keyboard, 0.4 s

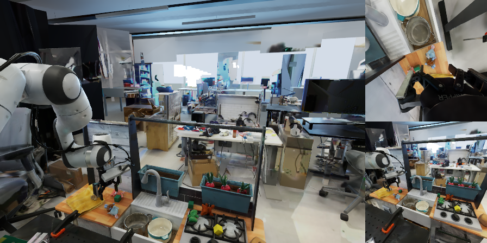R -389 618 796, 1 100 0, -60 0 -80, 82. Camera 840, 0 26 97, 100 0 0

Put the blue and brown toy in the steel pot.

> d2 f56 w7 e1
